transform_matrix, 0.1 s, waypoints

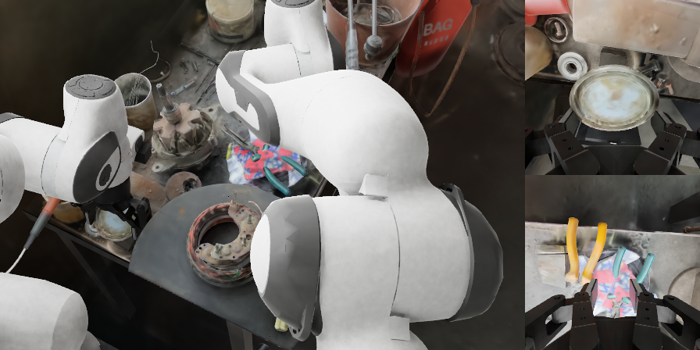R 543 44 165, -1 -5 -100, -100 -5 1, 37. L 239 254 114, -24 -2 -97, 14 -99 -1, 81. Camera -29 -182 1102, 43 22 -88, 45 -89 0
right matrix: 0.054 -0.999 -0.010 0.543 -0.997 -0.053 -0.049 0.044 0.049 0.013 -0.999 0.165; gripper: 0.037
left matrix: 0.961 0.144 -0.237 0.239 0.143 -0.989 -0.020 0.254 -0.237 -0.014 -0.971 0.114; gripper: 0.081

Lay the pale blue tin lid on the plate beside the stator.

right matrix: 0.067 -0.998 0.006 0.521 -0.995 -0.067 -0.069 -0.023 0.069 -0.001 -0.998 0.225; gripper: 0.045
left matrix: 0.956 0.248 -0.154 0.248 0.245 -0.969 -0.039 0.258 -0.159 -0.001 -0.987 0.194; gripper: 0.071
